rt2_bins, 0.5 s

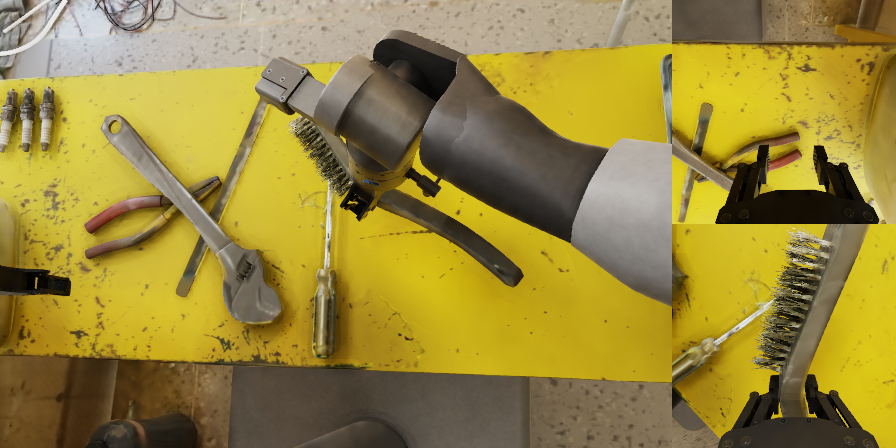R 330 -71 88, 2 18 -98, 82 -56 -8, 24. L 217 303 116, 1 -1 -100, 0 100 -1, 41. Camera 156 -206 843, 18 23 -96, 4 -97 -22

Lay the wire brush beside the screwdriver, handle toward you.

0 126 107 127 130 138 53 255 128 128 128 128 128 128 105
